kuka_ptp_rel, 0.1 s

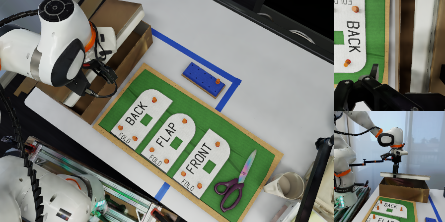R joints 0 -27 15 -158 11 133 14, 355 94 207, 0 4 -100, 15 99 4, 89. Camera 142 -297 1051, 22 17 -96, 45 -89 -5

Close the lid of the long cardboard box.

PTP_REL {A1 -0.25, A2 0.93, A3 0.00, A4 -0.49, A5 -0.31, A6 1.30, A7 -0.01}
